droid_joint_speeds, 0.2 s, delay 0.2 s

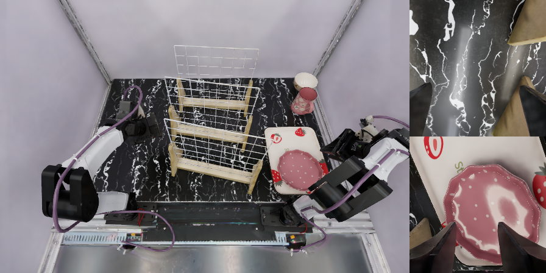R joints -55 81 64 -62 -38 -22, 218 -453 149, 61 21 -76, -32 -82 -48, 40. L joints -6 74 49 -32 4 -24, 292 252 97, 52 -13 -84, 21 -94 27, 88. Camera -142 -5 854, 51 3 -86, 4 -100 -1

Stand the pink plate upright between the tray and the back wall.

[-0.51, -0.02, -0.23, -0.08, -0.06, -0.17, 0.53, 0.00, 0.00, 0.00, 0.00, 0.00, 0.00, 0.00]
